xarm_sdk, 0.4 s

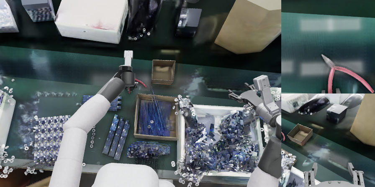R 469 -422 292, 76 31 -58, 40 -92 3, 70. L 577 56 16, 18 0 -98, 1 -100 0, 24. Camera 73 -17 1247, 36 1 -93, 3 -100 0
right.set_servo_cartesian([468.7, -422.5, 292.3, 176.6, -54.5, 26.3])
right.set_gripper_position(850)
left.set_servo_cartesian([576.5, 56.5, 15.7, 179.8, -10.4, 0.4])
left.set_gripper_position(294)

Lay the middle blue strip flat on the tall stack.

left.set_servo_cartesian([571.4, 56.4, 31.8, 179.8, -10.3, 0.0])
left.set_gripper_position(308)
